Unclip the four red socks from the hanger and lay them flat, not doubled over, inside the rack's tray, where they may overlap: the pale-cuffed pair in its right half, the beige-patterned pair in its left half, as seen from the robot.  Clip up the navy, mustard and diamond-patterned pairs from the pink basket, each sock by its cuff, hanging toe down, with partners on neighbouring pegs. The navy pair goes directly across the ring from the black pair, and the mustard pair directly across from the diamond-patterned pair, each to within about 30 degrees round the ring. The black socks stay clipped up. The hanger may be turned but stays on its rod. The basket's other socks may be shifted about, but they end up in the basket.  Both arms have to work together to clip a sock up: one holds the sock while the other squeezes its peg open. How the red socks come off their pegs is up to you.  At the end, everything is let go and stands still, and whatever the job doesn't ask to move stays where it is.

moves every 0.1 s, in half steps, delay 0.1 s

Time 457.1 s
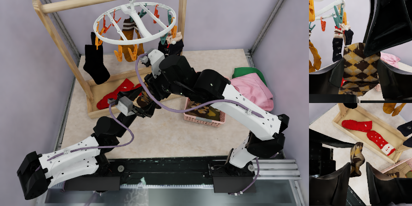C561 R494648346436555554565500576036 L491653344561459568575503434073

R491502503
R494504503
R494506503
R497506503
R499504501
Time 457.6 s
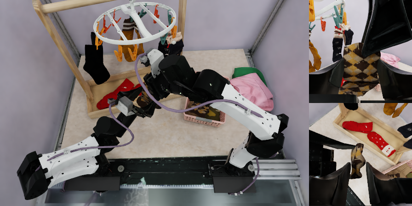C561 R493648346435554554564501577036 L491653344561459568575503434073

hold
hold
hold
hold
R501500499500500500464
R501500499500500500464
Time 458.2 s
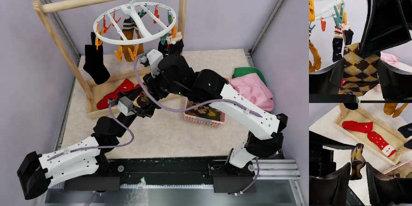C561 R492648346435554554564501577030 L491653344561459568575503434073

R501500499500500500477
R506500503501502499494
R506500503501502499494
R506500503501502499494
R506500503
R506500503
R506500503
R506500503
R506500503
R506500503
R506500503
R504500502
R504500502
R504500502
R504500502
R504500502
R504500502
R504500502
R504500502
R504500502 L499498499500502500514
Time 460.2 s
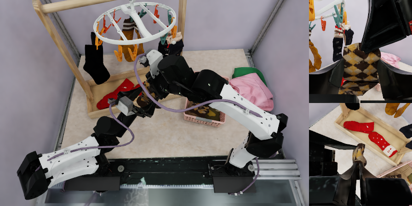C561 R492648346434554553564502577006 L491653344561460568575503434073

R504500502 L499498499500502500512
R504500502 L499498499500502500511
R495494491
R488490484496494507495 L503502500
R486490485496494507495 L504504502
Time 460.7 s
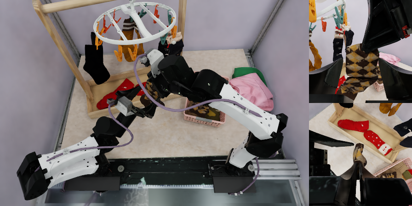C561 R494649348439555557566497575006 L491653344561459568575503434084

R488490487496494507495 L507504504507500493500
R489490488496496507495 L508504509516500485500
R490490490497496506495 L509502513525500477500
R493490493497498506495 L508508512531500474500
R493490496 L497498503526500478500
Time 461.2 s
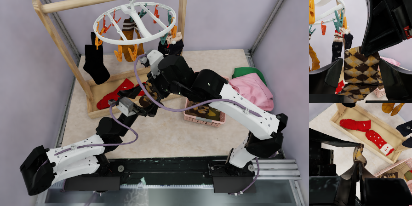C561 R494649347437555555565499576006 L493654346559453565575503434084

R494492497 L486478488522500480500
R497498500 L475458479520500481500
L479470484513498488500
R499504501 L486492491507498496500
R499504501 L489502494
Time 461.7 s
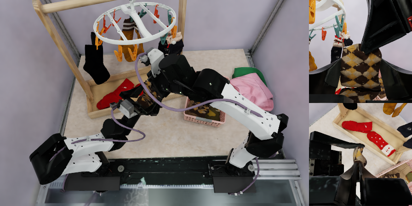C561 R493648347436554554565501576005 L494652346555442560575502434084

R499504501 L493506496
R499504501 L496508498
R499504501 L500506500
R499504501 L501506501
L501504501
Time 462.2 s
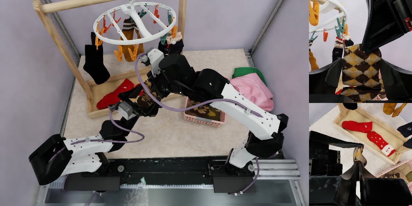C561 R493648347436554554565501576005 L493652345554441560575503434084

L501504501
L501504501
L501504501
R499504501 L501504501
L501504501
L501504501
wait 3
